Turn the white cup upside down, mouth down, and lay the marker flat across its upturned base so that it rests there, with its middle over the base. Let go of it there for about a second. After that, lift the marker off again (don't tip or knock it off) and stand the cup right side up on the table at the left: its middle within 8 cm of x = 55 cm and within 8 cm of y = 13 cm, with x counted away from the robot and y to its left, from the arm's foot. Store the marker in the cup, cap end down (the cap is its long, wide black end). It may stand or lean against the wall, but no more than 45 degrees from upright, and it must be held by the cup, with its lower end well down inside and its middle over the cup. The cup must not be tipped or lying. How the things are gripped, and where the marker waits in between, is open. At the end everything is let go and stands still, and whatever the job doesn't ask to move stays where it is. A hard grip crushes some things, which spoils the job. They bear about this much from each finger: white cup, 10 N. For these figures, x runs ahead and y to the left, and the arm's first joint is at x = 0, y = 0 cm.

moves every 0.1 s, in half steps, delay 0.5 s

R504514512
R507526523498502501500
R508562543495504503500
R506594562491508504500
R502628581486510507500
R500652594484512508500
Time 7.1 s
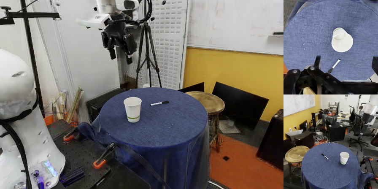C526 R479539397507598516425494566088e392452303

R500664600483512511500
R502668604483514511500
R507654599483514511500
R511640595485512510500
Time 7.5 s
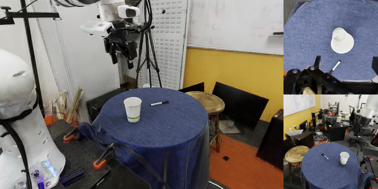C526 R479548403507599513426496567088e399448311

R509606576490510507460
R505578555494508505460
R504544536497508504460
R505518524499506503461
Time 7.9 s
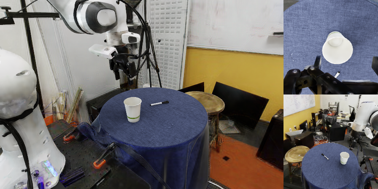C526 R477571414504600505429499571088e413443332

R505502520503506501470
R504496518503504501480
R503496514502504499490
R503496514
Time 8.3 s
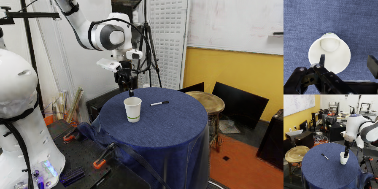C526 R477586421500600499431501573065e425444348

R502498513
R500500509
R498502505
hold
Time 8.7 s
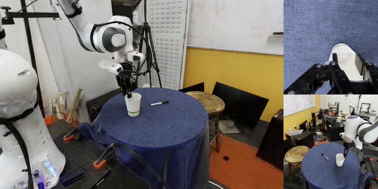C526 R478587422500600499432500573035e426444351

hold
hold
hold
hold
